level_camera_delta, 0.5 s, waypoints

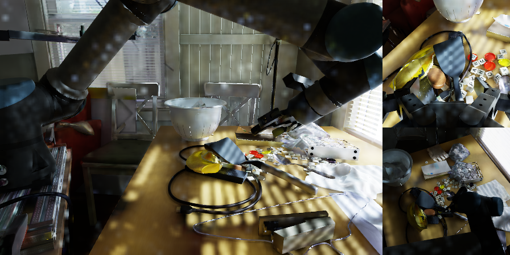R 206 189 633, -53 64 55, 82 22 54, 85. Camera 322, 0 27 96, 100 0 0

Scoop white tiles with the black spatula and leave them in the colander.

R520557488527485488500
